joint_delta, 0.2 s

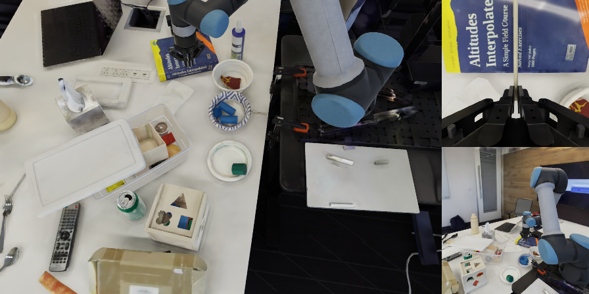R joints -214 -53 114 -151 -90 35, 523 -199 97, -1 0 -100, -94 -35 1, 5. Camera 353 583 964, 3 -45 -89, -100 -7 0

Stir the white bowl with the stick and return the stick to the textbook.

R500513499488501500495
